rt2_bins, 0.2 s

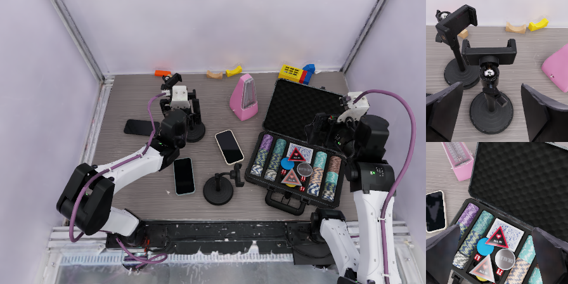R 252 -289 289, 91 15 -38, 12 -99 -11, 86. L 397 132 217, 99 -6 -16, -5 -100 3, 70. Camera -175 18 965, 50 2 -87, -1 -100 -3

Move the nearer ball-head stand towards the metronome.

0 128 128 128 128 128 128 0 134 128 125 130 130 130 49
